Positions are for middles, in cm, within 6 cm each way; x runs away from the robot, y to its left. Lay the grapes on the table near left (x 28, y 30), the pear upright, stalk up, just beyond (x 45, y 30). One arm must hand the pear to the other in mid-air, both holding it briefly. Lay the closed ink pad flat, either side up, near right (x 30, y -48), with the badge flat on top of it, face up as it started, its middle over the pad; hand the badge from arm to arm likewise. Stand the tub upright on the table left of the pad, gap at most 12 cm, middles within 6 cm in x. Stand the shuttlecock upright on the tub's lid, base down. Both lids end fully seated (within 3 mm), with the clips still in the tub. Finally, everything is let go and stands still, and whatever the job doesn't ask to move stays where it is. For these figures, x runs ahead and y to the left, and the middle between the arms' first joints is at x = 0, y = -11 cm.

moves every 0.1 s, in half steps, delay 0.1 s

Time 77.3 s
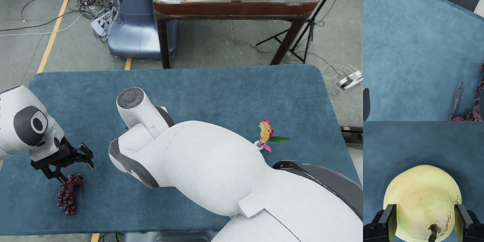C568 R464698308500600500530500405046e524567233 L411682272526584452414498449085e421550215

R498508504500502500474 L590488565476460478500
R498482501 L589486566478460477500
R500456500 L589486566479460476500
R504430489 L587486565481460474500
R510404475 L586484563482460473500
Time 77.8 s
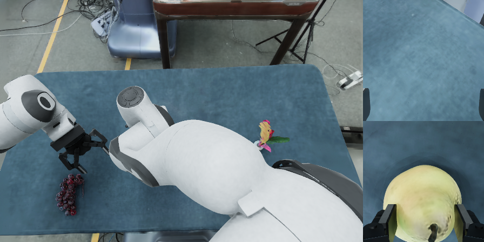C568 R464697309500600500529501404046e525566233 L426679282548572450429498429085e421555225

R514408470 L564488550487470479500
R517404456 L563486549489470478500
R523410441 L567482550488466474500
R528418431 L570480553488462471500
R527424427 L566480552488460468500
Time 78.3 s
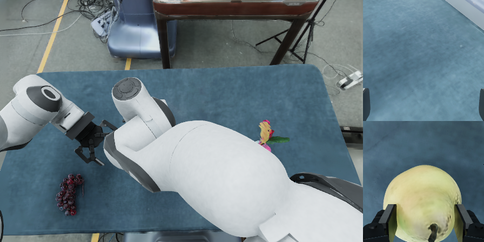C568 R465686309500600502529502404046e527562228 L439678289565561455445497416085e421558232

R523440435 L545486540492470475500
R521444439 L539486535493468474500
R521450442 L536484535495468473500
R519456449 L529482530496472477500
R518458450 L528484526498472476500
